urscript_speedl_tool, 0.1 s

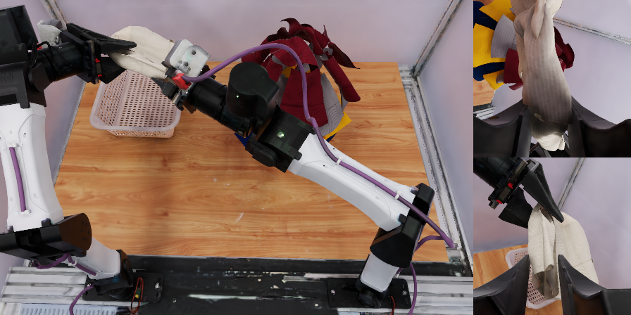R -146 482 452, -84 -16 51, 53 -37 76, 30. L -222 497 520, 61 35 71, 16 -93 33, 31. Camera 962, -2 87 50, 100 2 0

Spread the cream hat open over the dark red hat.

speedl(in_tool([0.006, 0.003, -0.002, 0.00, 0.00, 0.00]), a=5) # right
rq_move(251) # right
speedl(in_tool([-0.004, 0.000, -0.002, 0.00, 0.00, 0.00]), a=5) # left
rq_move(196) # left
